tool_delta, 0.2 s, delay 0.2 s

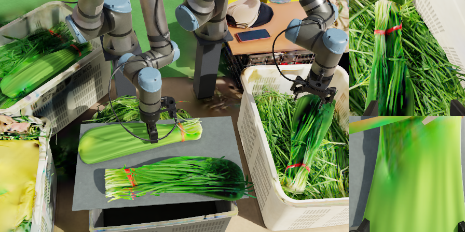R -58 1155 847, 1 100 -4, 24 -4 -97, 87. L 527 1026 917, 0 100 0, -91 0 42, 88. Camera 1481, 2 77 63, 100 -3 0

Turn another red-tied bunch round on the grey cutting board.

R500500499500500500460 L500500500500500500500
